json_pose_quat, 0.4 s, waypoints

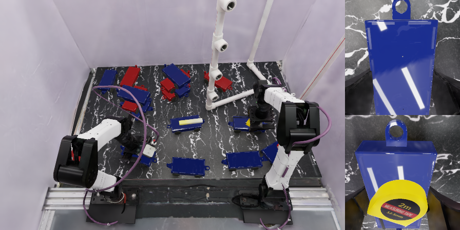R 345 -303 35, -1 -18 -98, -100 6 0, 71. L 179 221 34, -17 -47 -87, -94 35 0, 71. Camera -175 15 939, 53 6 -84, 4 -100 -5
{"right": {"position": [0.345, -0.303, 0.035], "rotation": [0.068, 0.684, -0.724, 0.063], "gripper": 0.071}, "left": {"position": [0.179, 0.221, 0.034], "rotation": [0.212, 0.549, -0.794, 0.149], "gripper": 0.071}}

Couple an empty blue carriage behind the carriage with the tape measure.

{"right": {"position": [0.337, -0.306, 0.069], "rotation": [0.066, 0.685, -0.723, 0.063], "gripper": 0.057}, "left": {"position": [0.184, 0.217, 0.082], "rotation": [0.169, 0.541, -0.802, 0.189], "gripper": 0.058}}
